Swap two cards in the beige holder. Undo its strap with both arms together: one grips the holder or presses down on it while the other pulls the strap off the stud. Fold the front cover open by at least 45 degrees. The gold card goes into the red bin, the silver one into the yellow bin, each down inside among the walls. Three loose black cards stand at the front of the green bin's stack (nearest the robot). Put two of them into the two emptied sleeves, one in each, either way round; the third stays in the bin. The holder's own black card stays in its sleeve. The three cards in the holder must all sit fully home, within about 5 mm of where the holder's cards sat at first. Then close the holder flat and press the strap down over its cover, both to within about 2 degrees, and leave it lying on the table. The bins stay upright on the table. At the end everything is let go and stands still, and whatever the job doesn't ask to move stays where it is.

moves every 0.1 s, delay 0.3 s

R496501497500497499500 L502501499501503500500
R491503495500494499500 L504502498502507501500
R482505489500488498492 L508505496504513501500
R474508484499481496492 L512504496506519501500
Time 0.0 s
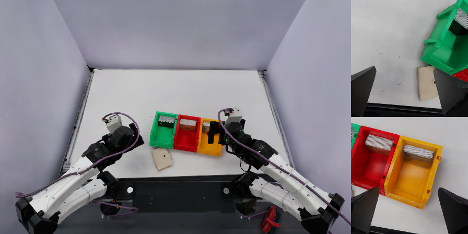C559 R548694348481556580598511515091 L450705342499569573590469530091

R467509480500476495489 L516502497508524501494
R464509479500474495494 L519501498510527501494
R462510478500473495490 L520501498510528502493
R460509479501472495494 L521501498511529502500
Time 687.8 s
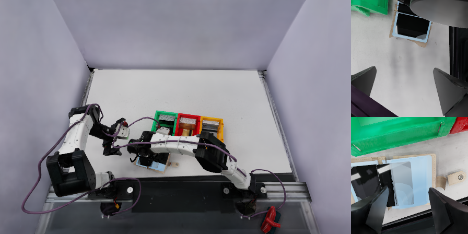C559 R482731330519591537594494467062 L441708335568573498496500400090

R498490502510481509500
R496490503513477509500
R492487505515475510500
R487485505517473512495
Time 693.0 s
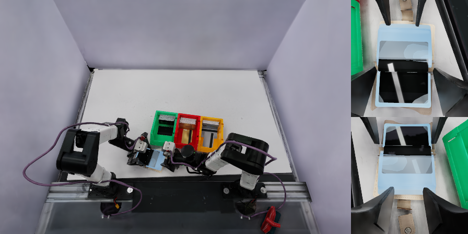C559 R484732328411539524526500597044 L467731330582553480476500403090

R501501499
R501501499
hold
R501502500
R502501500
R502501500
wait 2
R501502500
hold
R502503500
R502504500
R502505500
R502506500
R502506500
R502507500
R502507500
R501507500
R501507500
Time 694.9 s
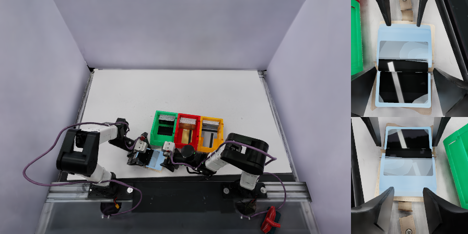C559 R483732327411539523525500597044 L467731330582553480476500403090

R502507500
R502507500
R503507500
R503507500
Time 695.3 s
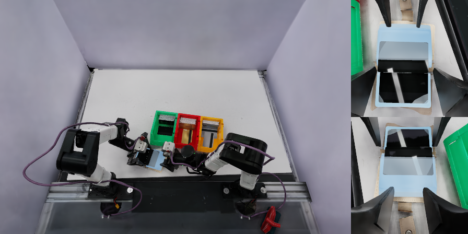C559 R483733327411538523525500597044 L467731330582553480476500403090

R503508499
R503507499
R504507499
R505507499499500497500
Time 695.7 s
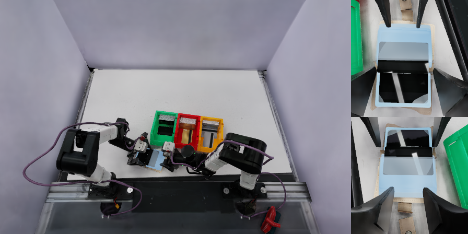C559 R483733327410537524525500597044 L467731330582553480476500403090

R505507499499500497500
R504507499499500497500
R504506499499500497500
R504506499499500497500
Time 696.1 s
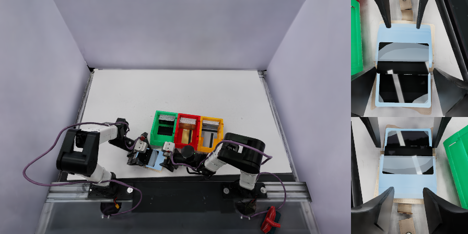C559 R483733327410537524525499597044 L467731330582553480476500403090

R503506499499500497500
R503506499
R503506499
R503506499
R503505499
R503505499
R503504499
R503502499
R503501499
R503499500
R503498500
R502496500
R501494500
R499492500
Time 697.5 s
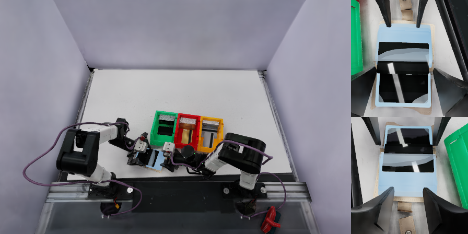C559 R483733327411538523525499597044 L467731330582553480476500403090

R498490501
R496487502
R493483503501501504500
R492483504501501504500
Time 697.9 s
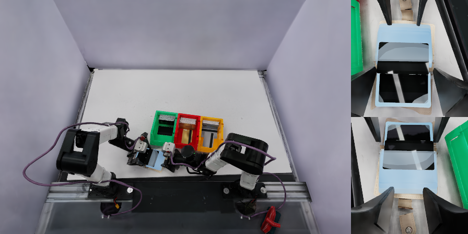C559 R485735327412543523525500597044 L467731330582553480476500403090

R491483504501501505500
R491483504501501505500
R490482504502501506500
R490482505502501506500
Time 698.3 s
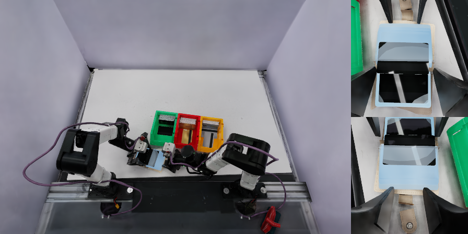C559 R485735326413544522525500597044 L467731330582553480476500403090

R490482505502501506500
R490483504502501506500
R490483504502500506500
R491484504502500506500
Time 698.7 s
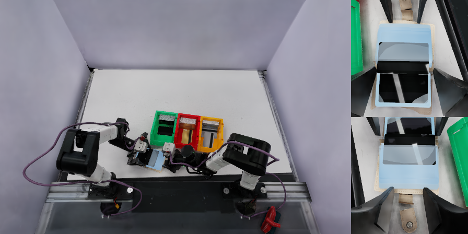C559 R486735326413545522525500597044 L467731330582553480476500403090

R493487503502500505500
R496491502502500504500
R497494502501500503500
R497495501501500503500
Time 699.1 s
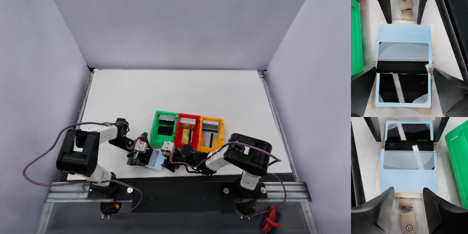C559 R484732327413543522525500597044 L467731330582553480476500403090

R498497501
hold
hold
R501502500
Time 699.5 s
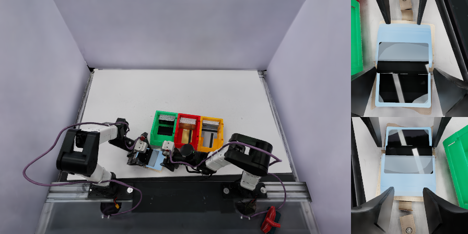C559 R483730327411540523525500597044 L467731330582553480476500403090

R502503499
R502503499
R502503499
R502503499
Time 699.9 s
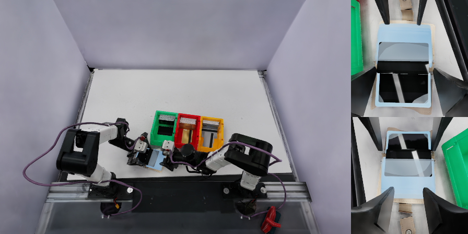C559 R483730327411539523525500597044 L467731330582553480476500403090

R502503499
R502503499
R502503499
R502503499 L501500501500501500500
R502503499
R502503499 L502500501500502500500
R502503499 L503500502
R502503499 L503500503500503500500
R502503500 L503500505500503500500
R501503500 L502500506
R501502500 L502499506
L501499505
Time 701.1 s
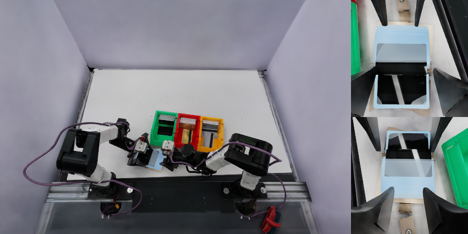C559 R483730327411539523525500597044 L467731329582553478475499403090

L501499505
L501499506
L501500505
L501501503
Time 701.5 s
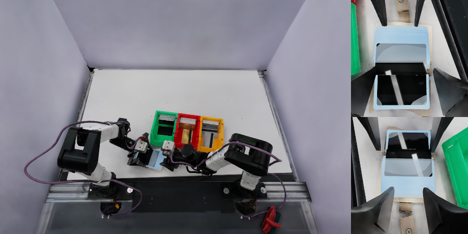C559 R483730327411539523525500597044 L467731329582553477474498404090

hold
hold
hold
hold
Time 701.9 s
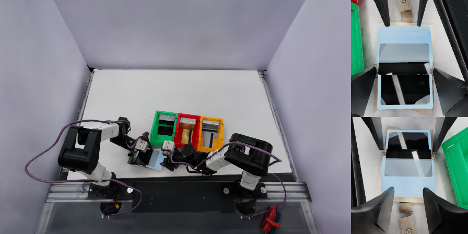C559 R483730327411539523525500597044 L467731330581553476473499404090

hold
hold
L501500502
L501501502
L501501502
L501501502
L501501502
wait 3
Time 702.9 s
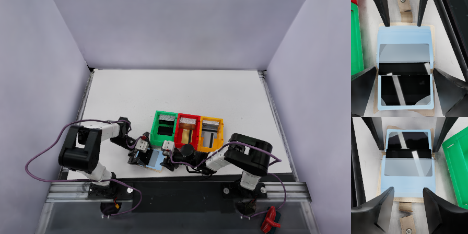C559 R483730327411539523525500597044 L468732331581553476472500404090

hold
hold
hold
hold
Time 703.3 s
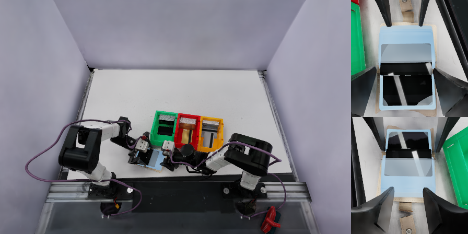C559 R483730327411539523525500597044 L468732331581553477472501404090

hold
L500501498
hold
hold
hold
L500500498
L500500498
L500500498
L499501498
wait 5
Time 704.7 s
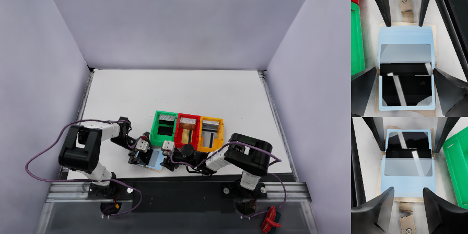C559 R483730327411539523525500597044 L468732331581553477472500404090

hold
hold
hold
L500501500
L500501500
L500502500
L500502500
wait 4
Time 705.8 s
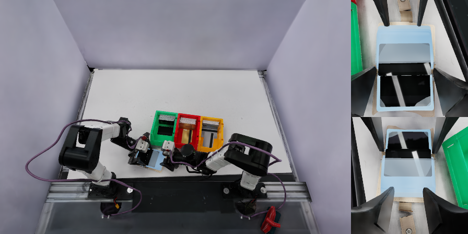C559 R483730327411539523525500597044 L468732330581553476472499404090

L501501501
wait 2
L500501501
hold
L501501500
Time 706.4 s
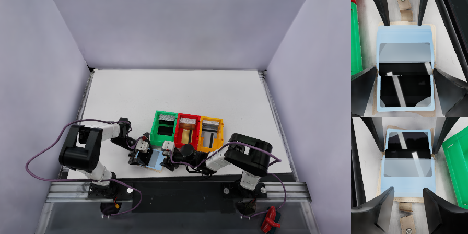C559 R483730327411539523525500597044 L468733330581553476472499404090

hold
hold
hold
hold
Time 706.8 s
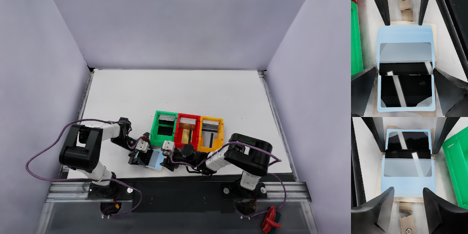C559 R483730327411539523525500597044 L468733331581553477472500404090

hold
L500500499
L500501499
hold
L501501499
hold
L501501499
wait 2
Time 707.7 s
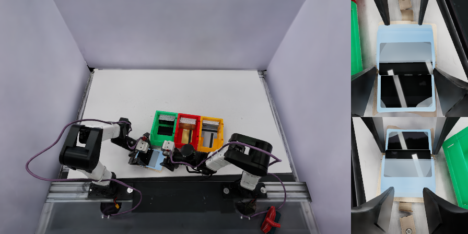C559 R483730327411539523525500597044 L468733330581553477472500404090

hold
hold
hold
hold
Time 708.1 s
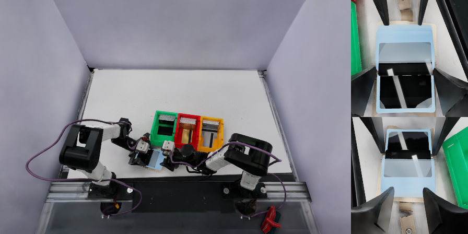C559 R483730327411539523525500597044 L468734330581553477472500404090

hold
hold
hold
hold
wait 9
